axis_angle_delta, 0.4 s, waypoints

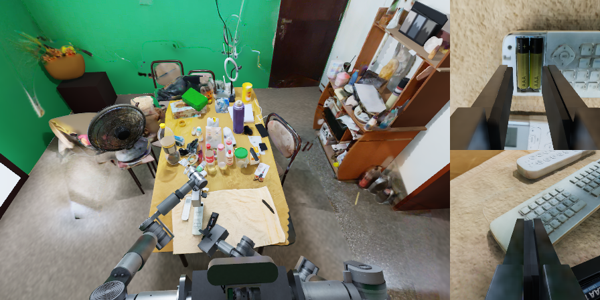R 382 175 63, 59 64 -49, 73 -68 0, 0. L 572 190 62, 0 0 -100, -100 6 0, 16. Camera -63 36 1266, 66 -2 -75, -5 -100 -2

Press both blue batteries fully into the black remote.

right position: -2.4 -2.6 0.3; rotation: 0.39 -0.31 -0.87 7.2
left position: -0.1 0.0 -0.2; rotation: 0.48 0.87 0.08 0.1; gripper: 1.6
